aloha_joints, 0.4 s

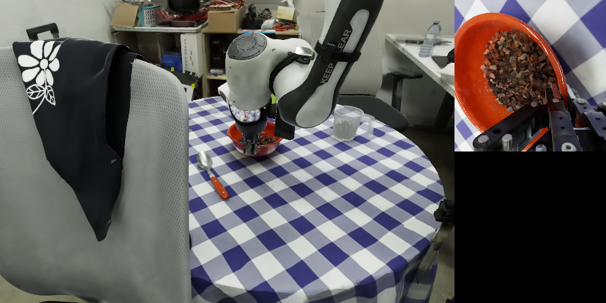R joints -7 61 -13 -94 -48 162 20, 634 -231 40, 11 -44 -89, -22 87 -45, 7. Camera 386 416 462, 38 -76 -53, -90 -44 -1
[-0.114, 1.069, -0.219, -1.648, -0.840, 2.826, 0.348, 0.08]

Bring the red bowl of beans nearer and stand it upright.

[-0.105, 0.924, -0.241, -1.800, -0.872, 2.842, 0.350, 0.00]
